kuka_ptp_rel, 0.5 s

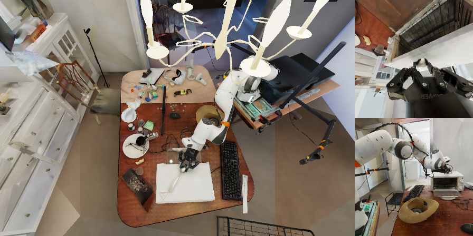R joints 12 63 17 -63 -17 168 -1, 846 374 232, 59 35 -73, -50 86 1, 44. Camera 991 578 1195, -24 -49 -84, -90 43 0

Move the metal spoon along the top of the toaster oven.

PTP_REL {A1 0.27, A2 1.99, A3 0.06, A4 2.08, A5 -0.11, A6 -0.10, A7 -0.26}
GRIP(3.6)
